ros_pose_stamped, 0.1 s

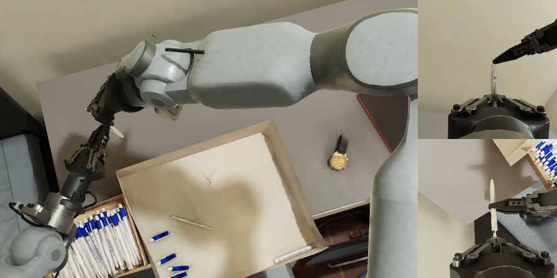R 539 97 270, 28 51 -82, -80 59 9, 3. L 518 79 213, 76 -65 -4, -55 -67 50, 9. Camera 152 -24 1248, 25 -8 -96, -32 -95 0
right_pose: {position: {x: 0.5387, y: 0.0971, z: 0.2697}, orientation: {x: -0.417, y: 0.857, z: 0.175, w: 0.248}}
right_gripper: {position: 0.0029}
left_pose: {position: {x: 0.5184, y: 0.0791, z: 0.2127}, orientation: {x: 0.719, y: -0.067, z: 0.566, w: 0.398}}
left_gripper: {position: 0.0090}

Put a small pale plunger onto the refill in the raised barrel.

right_pose: {position: {x: 0.5407, y: 0.0977, z: 0.2726}, orientation: {x: -0.419, y: 0.855, z: 0.174, w: 0.251}}
right_gripper: {position: 0.0000}
left_pose: {position: {x: 0.5183, y: 0.0791, z: 0.2125}, orientation: {x: 0.718, y: -0.067, z: 0.567, w: 0.399}}
left_gripper: {position: 0.0000}
